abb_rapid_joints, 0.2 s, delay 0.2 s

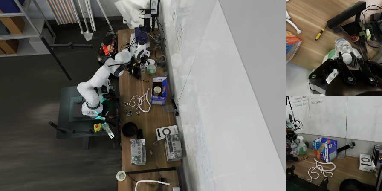R joints 41 59 10 -68 -13 128 27, 518 559 219, 2 0 -100, -44 90 -1, 30. Camera 450 -806 2053, 2 45 -89, 100 -7 -1
MoveAbsJ [40.7,59.1,9.6,-68.1,-13.0,128.0,27.0], vmax, fine, tool0;
g_MoveTo 30.5;

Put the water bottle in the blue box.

MoveAbsJ [37.6,42.5,12.0,-76.9,-10.8,118.8,25.5], vmax, fine, tool0;
g_MoveTo 0.0;
